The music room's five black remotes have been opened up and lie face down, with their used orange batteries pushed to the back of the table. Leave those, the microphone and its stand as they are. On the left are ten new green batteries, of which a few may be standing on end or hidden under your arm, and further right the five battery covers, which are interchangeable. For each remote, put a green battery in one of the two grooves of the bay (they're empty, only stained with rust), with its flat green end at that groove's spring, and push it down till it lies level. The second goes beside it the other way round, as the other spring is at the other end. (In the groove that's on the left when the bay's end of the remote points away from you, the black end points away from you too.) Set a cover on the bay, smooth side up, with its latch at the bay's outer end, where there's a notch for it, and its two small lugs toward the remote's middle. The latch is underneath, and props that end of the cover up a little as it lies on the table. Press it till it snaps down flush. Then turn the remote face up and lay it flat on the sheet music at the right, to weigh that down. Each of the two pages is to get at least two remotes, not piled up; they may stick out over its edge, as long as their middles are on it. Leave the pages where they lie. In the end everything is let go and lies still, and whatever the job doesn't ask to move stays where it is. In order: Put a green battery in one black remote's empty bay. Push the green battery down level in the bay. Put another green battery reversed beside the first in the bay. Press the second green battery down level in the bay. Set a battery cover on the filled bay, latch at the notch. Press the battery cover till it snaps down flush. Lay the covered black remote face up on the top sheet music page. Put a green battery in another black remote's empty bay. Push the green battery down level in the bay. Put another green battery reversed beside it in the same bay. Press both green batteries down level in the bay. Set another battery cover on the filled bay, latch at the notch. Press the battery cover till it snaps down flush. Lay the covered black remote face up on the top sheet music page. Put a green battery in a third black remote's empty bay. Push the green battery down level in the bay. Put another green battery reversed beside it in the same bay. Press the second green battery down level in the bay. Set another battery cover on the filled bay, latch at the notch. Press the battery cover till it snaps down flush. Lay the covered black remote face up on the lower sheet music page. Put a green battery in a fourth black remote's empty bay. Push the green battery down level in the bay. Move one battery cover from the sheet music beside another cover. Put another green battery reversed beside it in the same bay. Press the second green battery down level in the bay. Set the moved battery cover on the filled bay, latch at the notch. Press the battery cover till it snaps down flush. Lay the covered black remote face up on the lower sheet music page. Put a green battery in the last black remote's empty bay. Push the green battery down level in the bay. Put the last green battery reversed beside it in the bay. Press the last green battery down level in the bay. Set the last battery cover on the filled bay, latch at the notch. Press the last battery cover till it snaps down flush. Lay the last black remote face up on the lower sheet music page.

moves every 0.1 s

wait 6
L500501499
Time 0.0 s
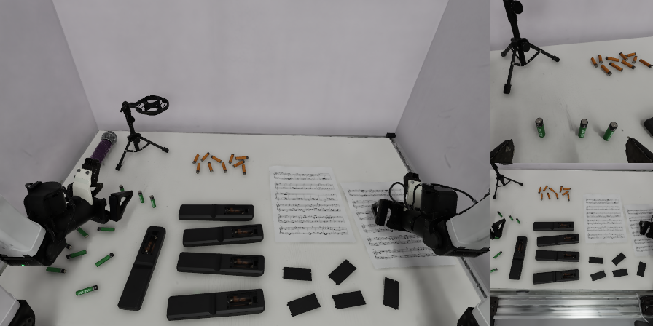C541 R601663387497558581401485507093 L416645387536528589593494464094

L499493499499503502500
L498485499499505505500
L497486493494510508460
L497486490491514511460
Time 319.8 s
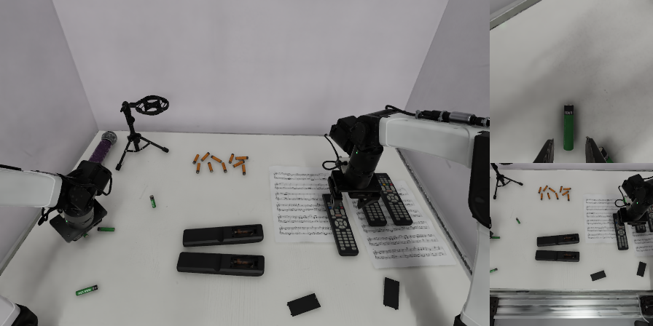C541 R565649376501600505400501497062 L396661368461585535560495580028

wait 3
L502502499499501500500
L503503499498503499500
L503508499497503499500
L502513499496502500500
L503514500495502500500
L503516499495502500500
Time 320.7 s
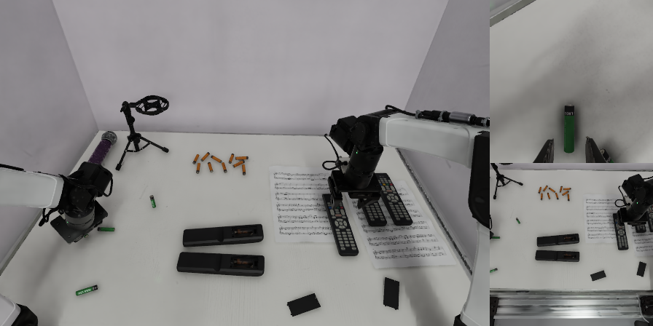C541 R565649376501600505400501497062 L396662368461586534560497580028

L502516499495502500500
L502514500496502500500
L502516500495502500500
L502515499495502500500
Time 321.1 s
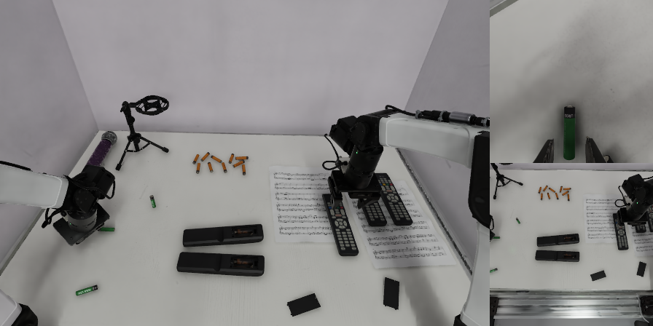C541 R565649376501600505400501497062 L396665368460586532560498580028

L502513498495502500500
L502510499496502499500
L502508499497502499500
L502507499497502499500
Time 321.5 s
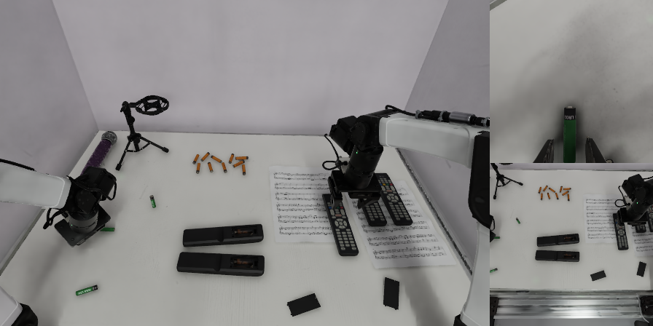C541 R565649376501600505400501497062 L396666368460586531560499580028

L503507498496502499500
L503507497496502499500
L503507497496502499500
L503506498496502499500
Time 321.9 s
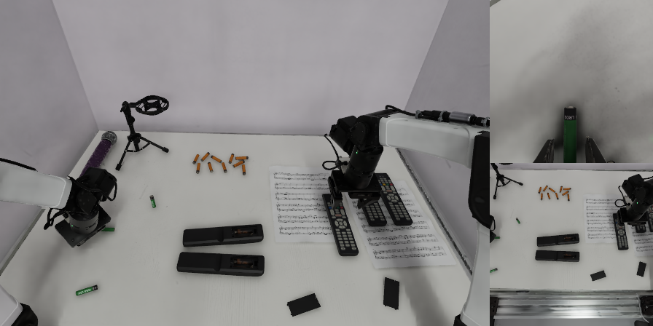C541 R565649376501600505400501497062 L396667368460587530561500579028

L502504499497502499500
L502502500
L502502499
L503502500
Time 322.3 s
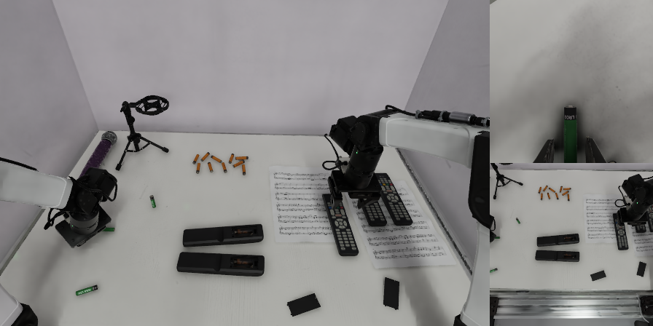C541 R565649376501600505400501497062 L396667368460587530561501579028

L503502500
L503502500
L503502499
L502502499
L502502499
L502502499
L503502499
L503502499499501499472
L503502500499501499472
L502502499498500499486
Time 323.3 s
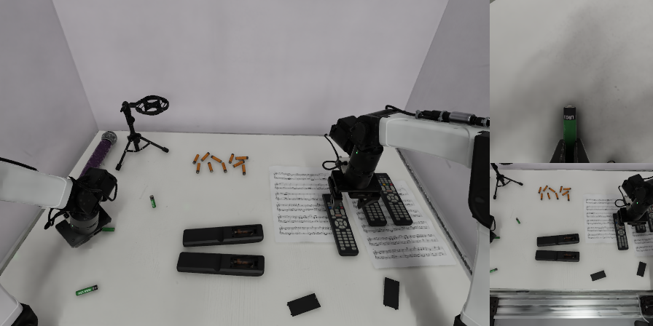C541 R565649376501600505400501497062 L396667368460587530562501579009

L501502499499500499492
L501502499499500499492
L502502499499500499492
L503490504501500498492
L504479509504500498492
L504461508504501498492
L504446507505502499492
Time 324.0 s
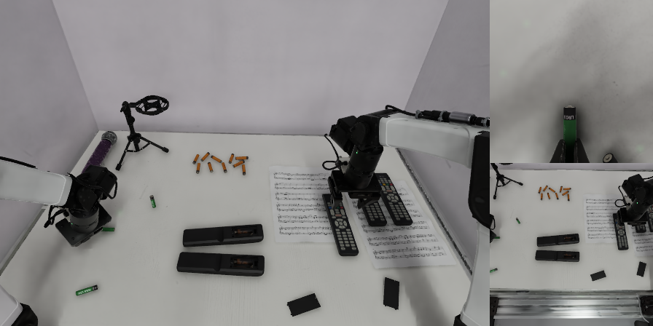C541 R565649376501600505400501497062 L397665368462588529562501578009

L511435507505508499492
L517434505504513500492
L527454501501521500492
L533472498499525501492
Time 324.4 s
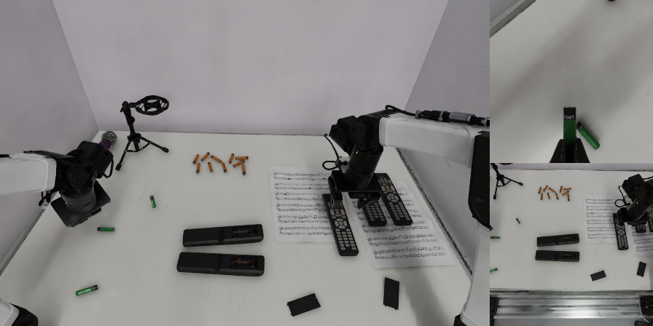C541 R565649376501600505400501497062 L403650370469588536572497570009

L535486497498528501492
L536490499499529501492
L538489504501529500492
L540489507502529500492
